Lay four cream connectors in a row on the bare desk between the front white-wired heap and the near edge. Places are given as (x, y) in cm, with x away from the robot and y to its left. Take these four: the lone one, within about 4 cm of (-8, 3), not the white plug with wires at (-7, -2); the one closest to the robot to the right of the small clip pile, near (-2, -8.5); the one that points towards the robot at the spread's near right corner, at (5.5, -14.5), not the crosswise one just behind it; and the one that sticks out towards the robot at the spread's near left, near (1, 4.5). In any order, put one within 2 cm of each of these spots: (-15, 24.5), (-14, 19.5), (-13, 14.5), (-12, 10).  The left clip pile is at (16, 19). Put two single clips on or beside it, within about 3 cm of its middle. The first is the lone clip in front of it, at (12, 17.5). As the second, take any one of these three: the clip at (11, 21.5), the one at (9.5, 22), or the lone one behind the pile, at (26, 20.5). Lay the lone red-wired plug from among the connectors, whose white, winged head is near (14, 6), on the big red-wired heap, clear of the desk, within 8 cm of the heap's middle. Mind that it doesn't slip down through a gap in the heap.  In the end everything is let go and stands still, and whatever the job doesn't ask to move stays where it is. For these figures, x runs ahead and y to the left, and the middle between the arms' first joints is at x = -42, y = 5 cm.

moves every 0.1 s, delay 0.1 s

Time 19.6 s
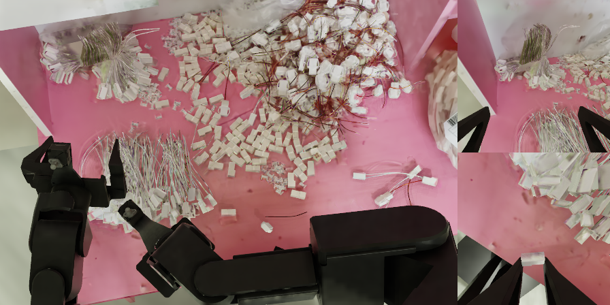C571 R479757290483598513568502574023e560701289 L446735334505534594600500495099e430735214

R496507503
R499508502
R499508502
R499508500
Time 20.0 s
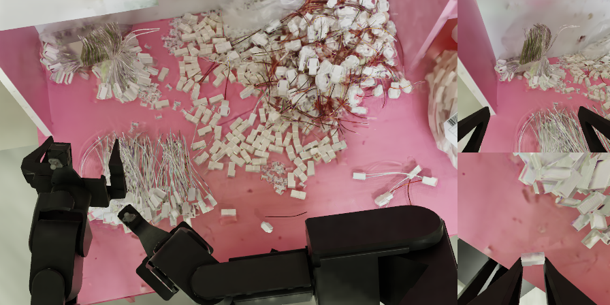C571 R478759291484598514568500574023e559701290 L446735334505534594600500495099e430735214

R499508498e496500501
R499508498e495499501
R500506500
R500504502
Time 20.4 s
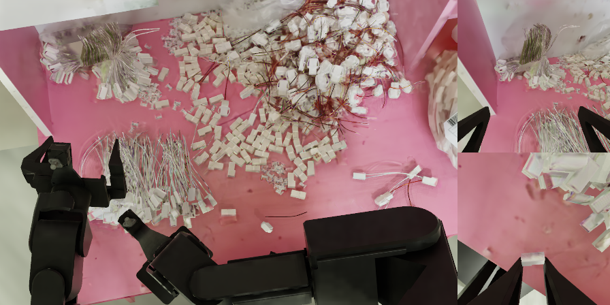C571 R478762290484598513567501574023e558701289 L446735334505534594600500495099e430735214

R499503501
R499502500
R499502501
R499502501
hold
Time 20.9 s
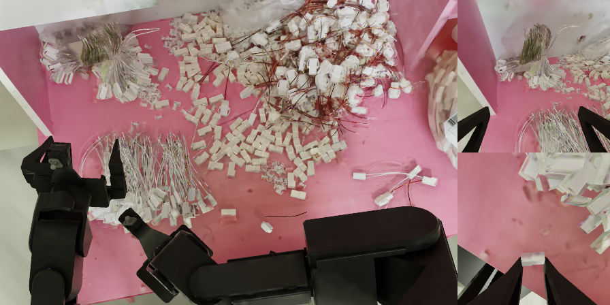C571 R478763290484598514568501574023e558701289 L446735334505534594600500495099e430735214

hold
hold
hold
hold
R500500500499501500514
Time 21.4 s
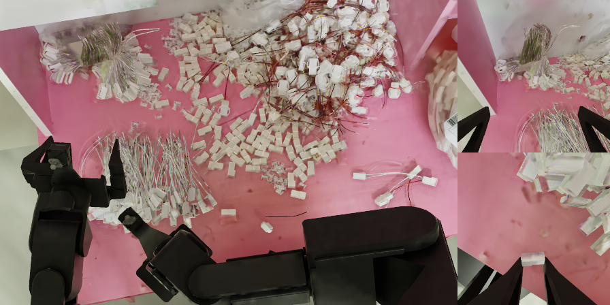C571 R478763291484598514568501573023e558701289 L446735334505534594600500495099e430735214

R500499500499501500510
R500495503500500500505
R500490505
R500481504
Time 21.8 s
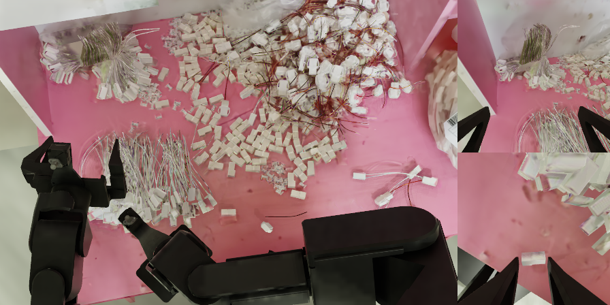C571 R478763290485598513568501573033e558701290 L446735334505534594600500495099e430735214

R499471504
R505462504501495502500
R512459504501491502500
R526471509501491502500e533468514
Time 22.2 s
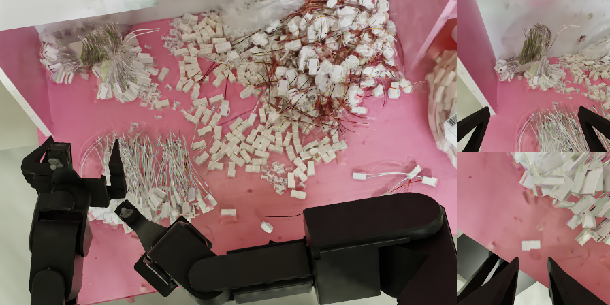C571 R479754291485598512565501576033e560696293 L446735334505534594600500495099e430735214

R537486514501493501500e542472507
R542493514501494499500
R539496511500494500500
R536495513500494500500
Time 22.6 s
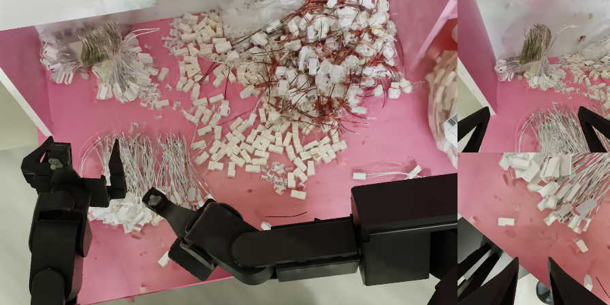C571 R491749296483598510557501582033e573686295 L446735334505534594600500495099e430735214

R537495516500495500500
R536494519501495501500
R537495520501495500500
R537496521502496499500
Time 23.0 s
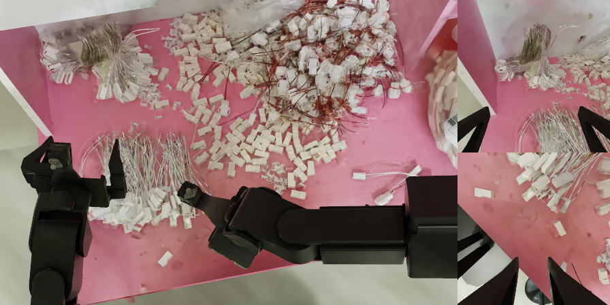C571 R504749300481598507547503588033e587680293 L446735334505534594600500495099e430735214

R537497525502497499500
R539498524501496499500
R540498525501497498500
R541500525501497498500e525486487
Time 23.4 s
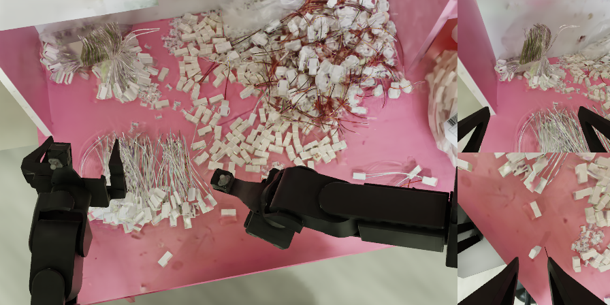C571 R516748306479598506538502593033e598672289 L446735334505534594600500495099e430735214

R540501524501496499500e523489487
R539501525502498499500
R527501517
R521504516502499499500
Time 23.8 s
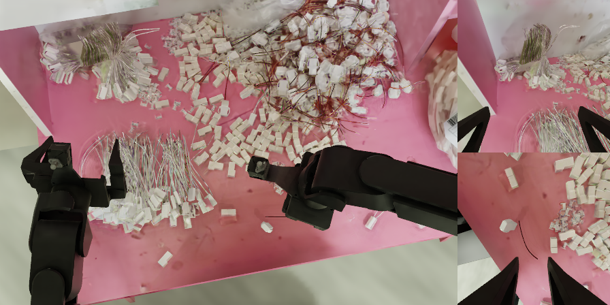C571 R529749313479598504531503595033e605668285 L446735334505534594600500495099e430735214

R517509511501495500500
R523512513501497498500
R520509512501499498500
R511507509
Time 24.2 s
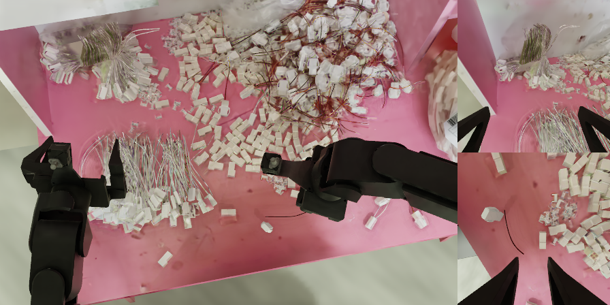C571 R534753316478598503524502597033e606667285 L446735334505534594600500495099e430735214

R504506505
R500505502
R498506500
R496507500
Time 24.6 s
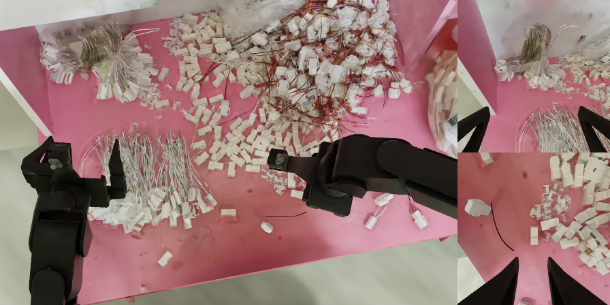C571 R536754318479598504525501597033e605667285 L446735334505534594600500495099e430735214

R497506499
R499507497
R499508497
R499508497
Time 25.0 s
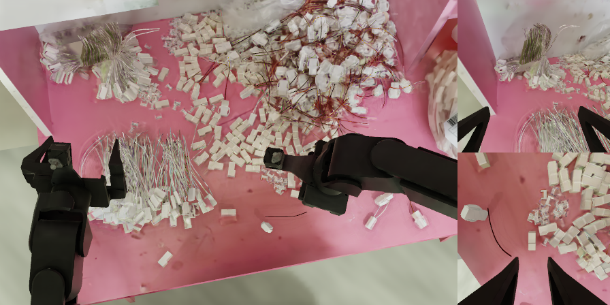C571 R534755319479598505525500597033e604668286 L446735334505534594600500495099e430735214

R499507497
R500506497
R501505497
R500504496
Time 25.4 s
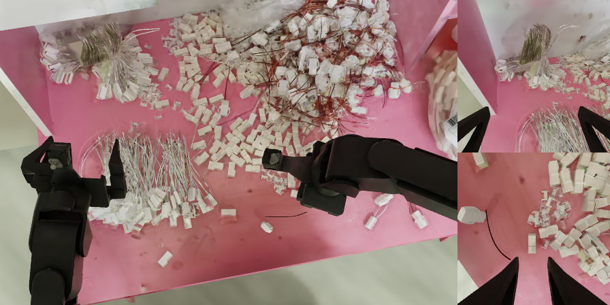C571 R534756319479598505525500597033e603669286 L446735334505534594600500495099e430735214

R501504497
R501504496
R500503497
hold
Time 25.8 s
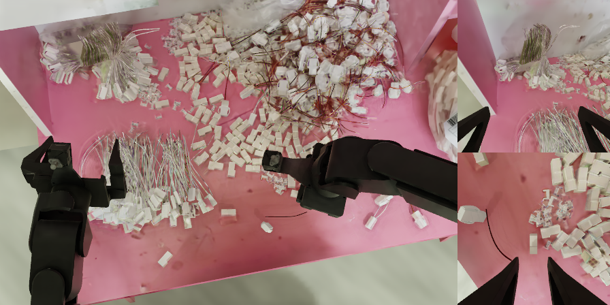C571 R534757318480598505525501597033e603669286 L446735334505534594600500495099e430735214

hold
hold
R496501499500499500487
R491502499500499500487
R492504499500499500493
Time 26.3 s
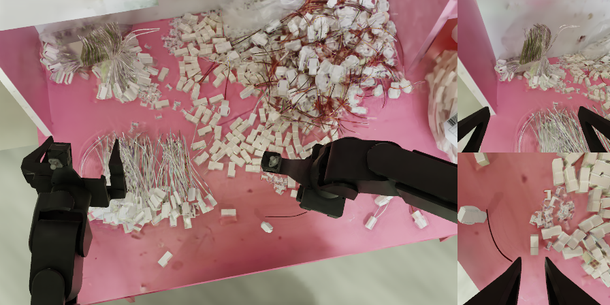C571 R533758318479598505525501597023e603670287 L446735334505534594600500495099e430735214

R497506499
R503508500
R503509500
R501506500
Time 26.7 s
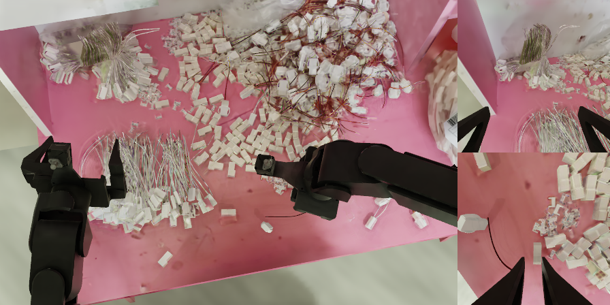C571 R532760318479598505524500597019e601671287 L446735334505534594600500495099e430735214

R500505501
R500505502
R501505502
R501505502
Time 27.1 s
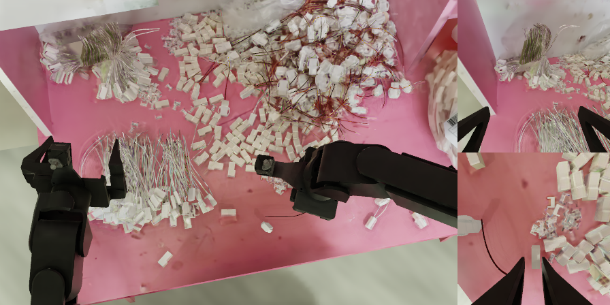C571 R531762318479598505524500597019e600672288 L446735334505534594600500495099e430735214

R501503502
R501502501
hold
hold
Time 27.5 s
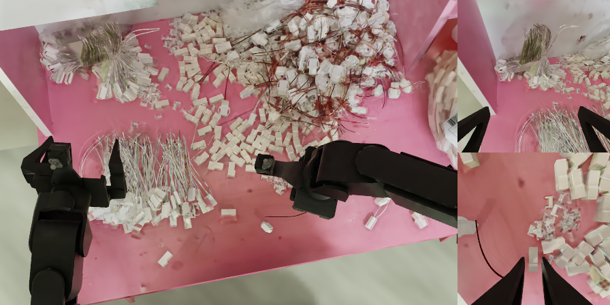C571 R532763319480598505525500597019e600672288 L446735334505534594600500495099e430735214

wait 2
R500500500500500500495
R500500500500500500495
R500500500500500500495
R500500500500500500495
R500500500500500500495
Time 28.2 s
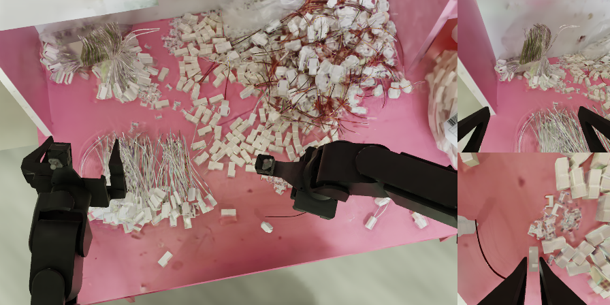C571 R532763319480598505525500597012e600673288 L446735334505534594600500495099e430735214

R500500500500500500495
R500500500500500500495
R500500500500500500495
R500500500500500500495
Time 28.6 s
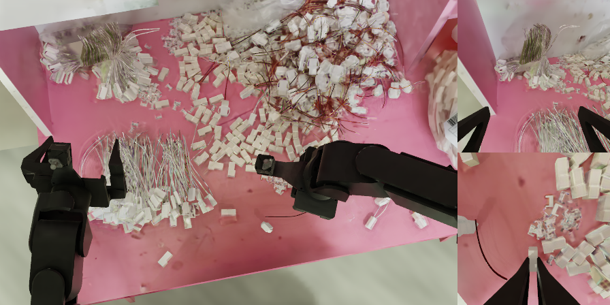C571 R532763319480598505525500597008e600673288 L446735334505534594600500495099e430735214

R500500500500500500495
R500500500500500500507
hold
hold
hold
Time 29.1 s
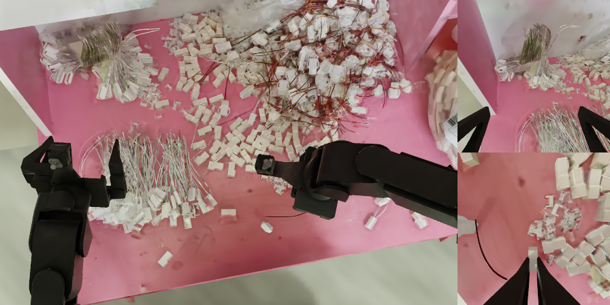C571 R532763319480598505525500597008e600673288 L446735334505534594600500495099e430735214

R500494500
R500488501
R500477501
R498470500
R488463498502506502500
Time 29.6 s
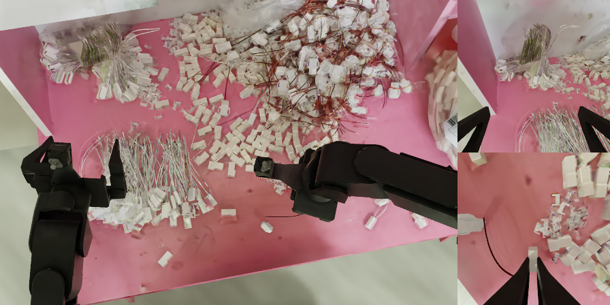C571 R531761317481598502524502597008e600672288 L446735334505534594600500495099e430735214

R480462494502513501500
R468472481501510503500
R462483475500507504500
R462490474499506503500
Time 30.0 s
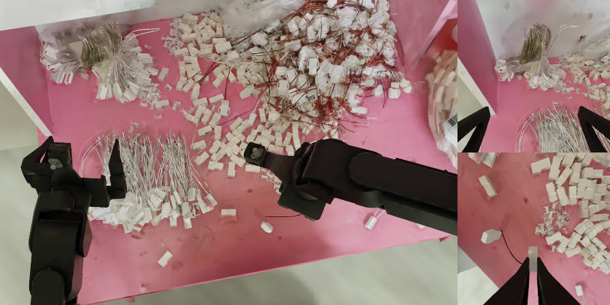C571 R526750316484598509542499591008e601671287 L446735334505534594600500495099e430735214

R460494470499505503500e482526502
R461493473500506503500e480528501
R463495474499507503500
R462494475499506503500
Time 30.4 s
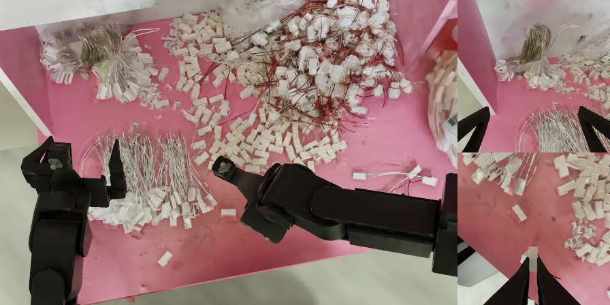C571 R513750308485598511554499584008e594680289 L446735334505534594600500495099e430735214

R462493476500507503500
R464494476500507502500
R465500474499506502500
R467505475499507502500
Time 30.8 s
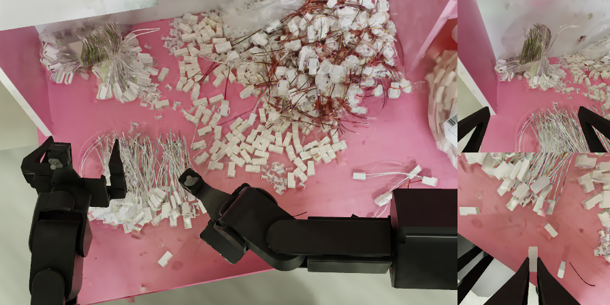C571 R500749302485598514565499576008e582689291 L446735334505534594600500495099e430735214

R471508475498507501500
R482505484498503501500e478505504
R491509493499504500500e486502502
R499515500501507499500
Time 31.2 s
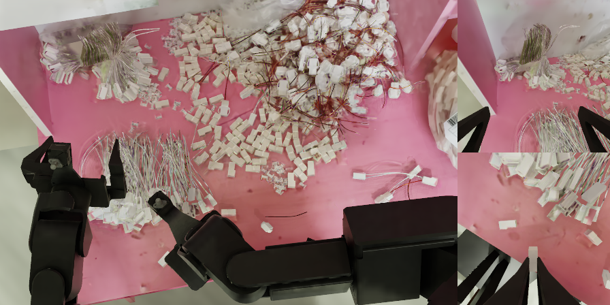C571 R489753293484598513571502571008e570696291 L446735334505534594600500495099e430735214

R499515503501507499500
R497515495499505500500
R496511497500504500500
R499507499500503499500
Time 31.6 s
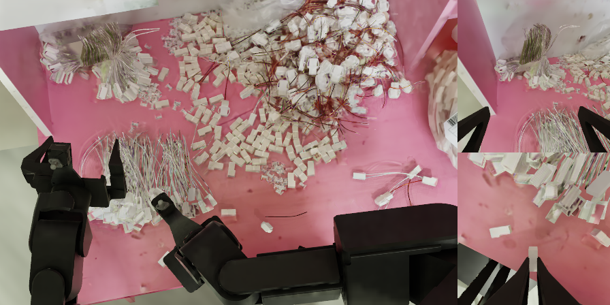C571 R489758293486598515576501565008e568699289 L446735334505534594600500495099e430735214

R499506501
R500506502
R502507501
R501505500
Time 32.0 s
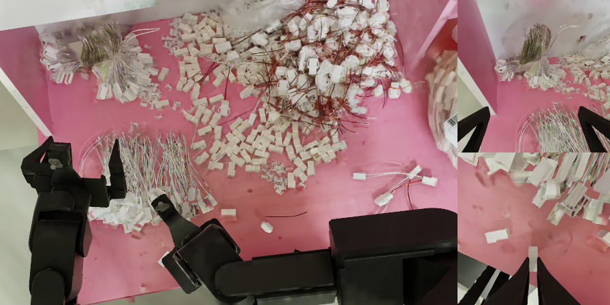C571 R488761293487598516578500563008e566700288 L446735334505534594600500495099e430735214

R501505500
R501504501
R501504500
R501502501
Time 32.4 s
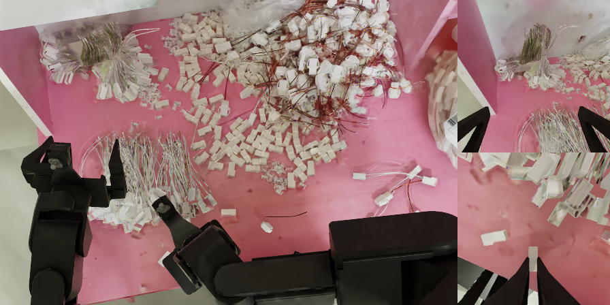C571 R488762293487598516578500563008e566701288 L446735334505534594600500495099e430735214

hold
hold
hold
R501500500499501500522
R501500500500501500522
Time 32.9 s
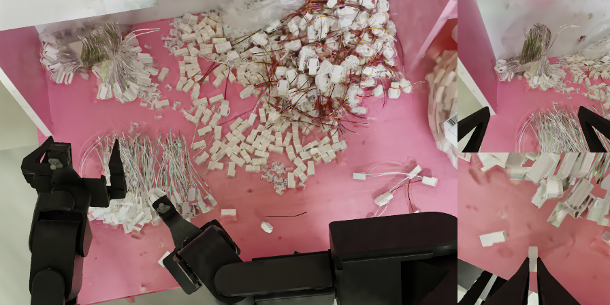C571 R488763293487598516578500563011e566701288 L446735334505534594600500495099e430735214

R501495502500500500514
R500490505
R500479505
R500470505
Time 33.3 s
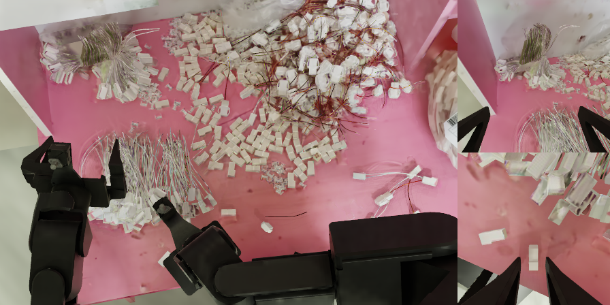C571 R489763293488598514578500563028e566701288 L446735334505534594600500495099e430735214

R498456512503505503500
R499452516503510503500
R499462526504509503500
R499474534504507503500e502475515
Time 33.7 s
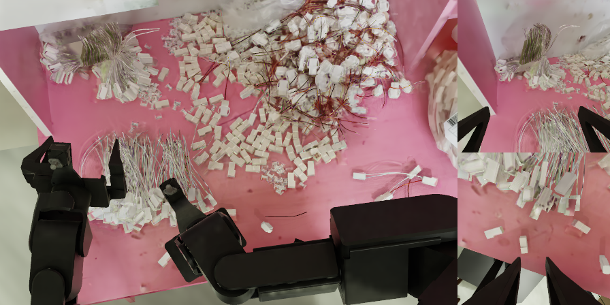C571 R491750297490598516584500554028e567695292 L446735334505534594600500495099e430735214

R505483538502509502500e505477512
R506487532504506500500
R507492532503507500500
R509497535502508500500
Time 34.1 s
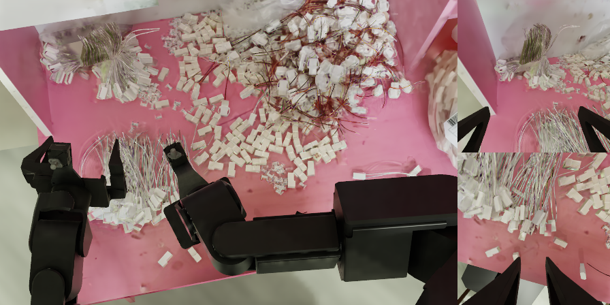C571 R491745307489598519588501547028e567689296 L446735334505534594600500495099e430735214

R511496544503511500500
R511496533502509500500
R511495533502508500500
R511495537502509500500e502488506
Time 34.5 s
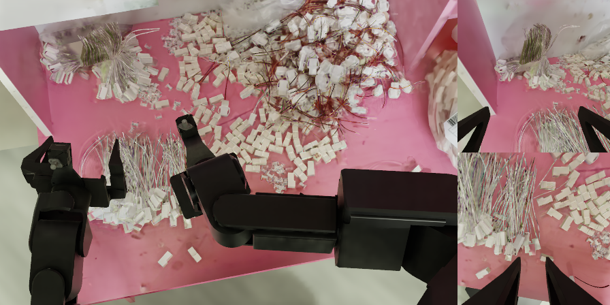C571 R493746318490597521593501538028e568688296 L446735334505534594600500495099e430735214

R514495546503511500500e501487506
R510492535504507499500
R509493532502508500500
R508495535502509500500
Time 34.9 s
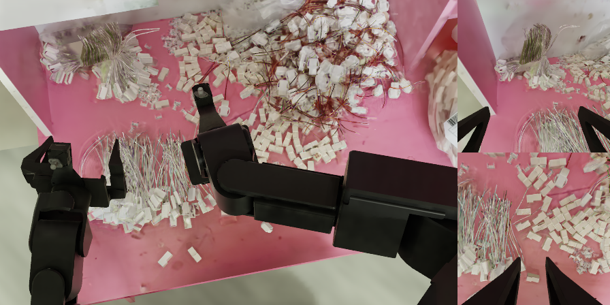C571 R497746330493597523596500528028e568686297 L446735334505534594600500495099e430735214

R510494545503511500500
R505492531502507500500
R506494531502507500500
R506497536502508501500
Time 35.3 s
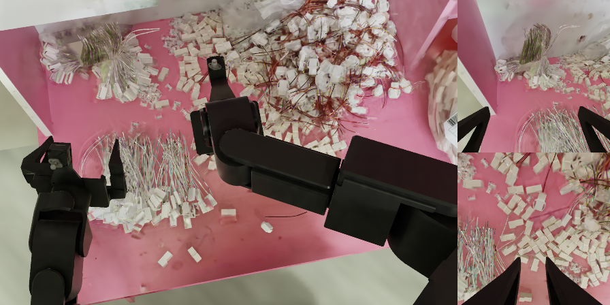C571 R500746341496597525598500518028e566685298 L446735334505534594600500495099e430735214

R509498543502511501500
R508495531502508500500
R506503522502508500500
R502510517502508501500
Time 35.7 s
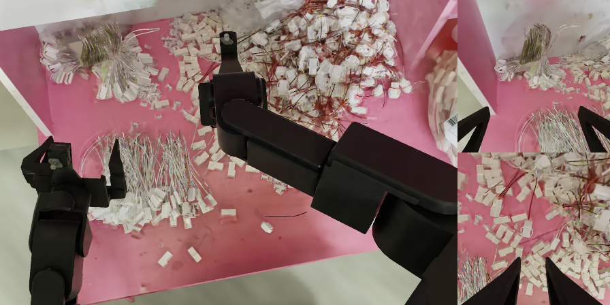C571 R503748353498596527600500507028e562685299 L446735334505534594600500495099e430735214

R501514513501508501500
R502516508500507500500
R499514503499504500500
R495509502
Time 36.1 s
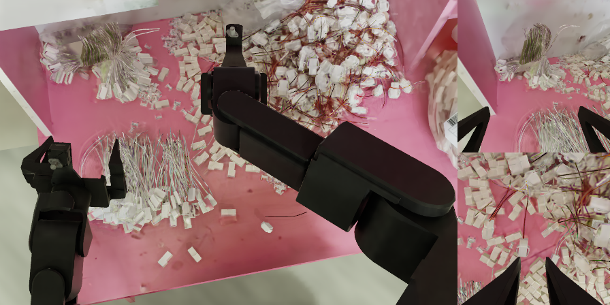C571 R504753358501595530600500498028e558687298 L446735334505534594600500495099e430735214

R494504500
R495504499
R495505500
R496504500
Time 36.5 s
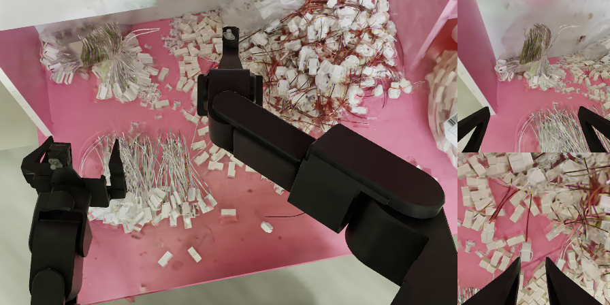C571 R502755358501595530600500498028e556688298 L446735334505534594600500495099e430735214

R496504499
R496503500
R497504500
R497503499
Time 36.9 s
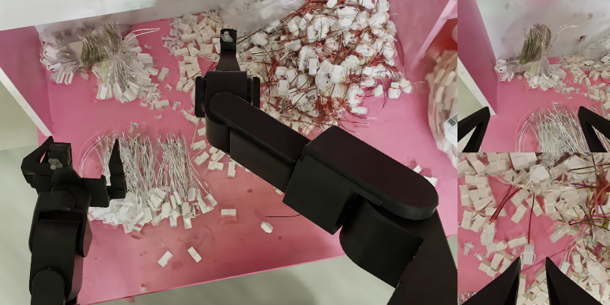C571 R501757358501595530600500498028e554689298 L446735334505534594600500495099e430735214

R498501500
hold
R498499500
R498498500
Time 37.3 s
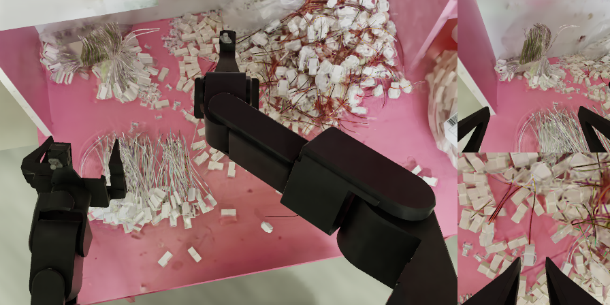C571 R501758358501596530600500498028e553689298 L446735334505534594600500495099e430735214

R498498500
R498499500
R498499500
R498499500
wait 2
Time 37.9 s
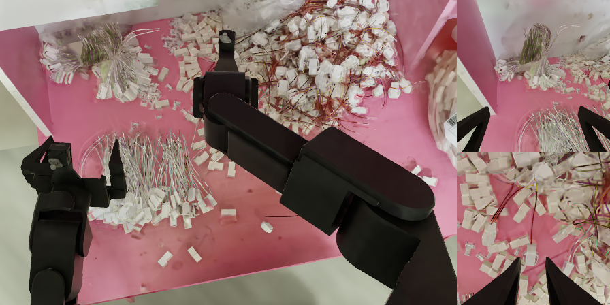C571 R501757358501596529600500498028e553689298 L446735334505534594600500495099e430735214

hold
R499502500
R498504499
R499508499
R500511499
R503509499
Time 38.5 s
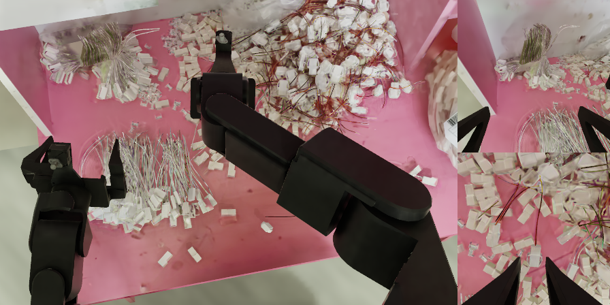C571 R499758359500595530600501498028e552690297 L446735334505534594600500495099e430735214

R503508499
R502507500
R502508500
R501507500
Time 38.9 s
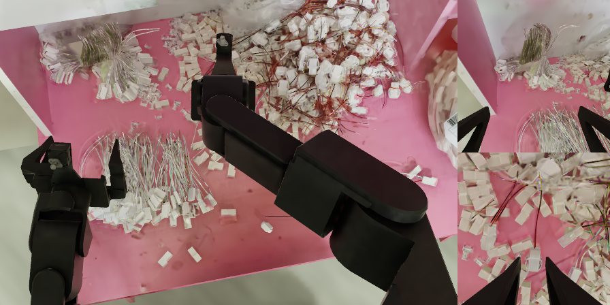C571 R500761359500595530600501498028e551691297 L446735334505534594600500495099e430735214

R502505500
R502503499
R502503499
R502502499
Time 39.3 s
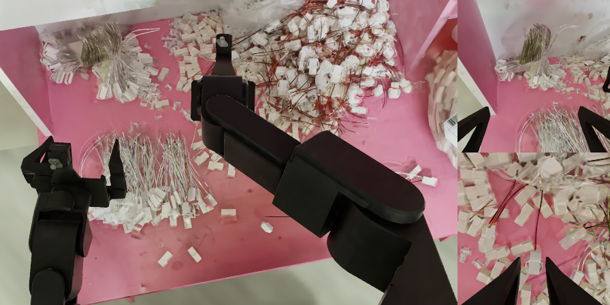C571 R500761359500595530600501498028e551691297 L446735334505534594600500495099e430735214

R502502499
hold
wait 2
R501501500500500500495
R501500500500500500495
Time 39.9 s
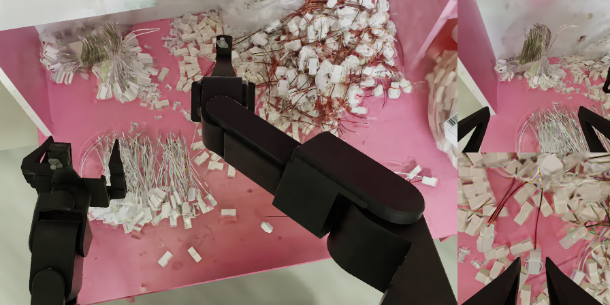C571 R500762359500596530600501498028e551691297 L446735334505534594600500495099e430735214

R502500501500500500495
R500500501500500500495
R500500500500500500495
R501499501500500500495
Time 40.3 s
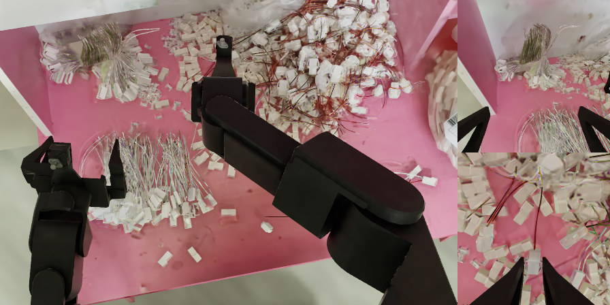C571 R500762359500596529600501498020e551691297 L446735334505534594600500495099e430735214

R500499500500500500495
R499499500500500500495
R499499500500500500495
R500499500500500500508
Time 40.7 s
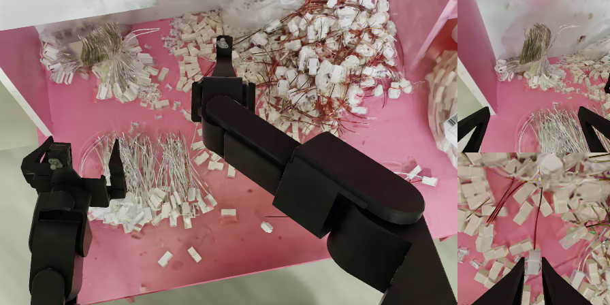C571 R500762359500596529600500498019e551691297 L446735334505534594600500495099e430735214

hold
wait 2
R500496503
R501492505
R501488506
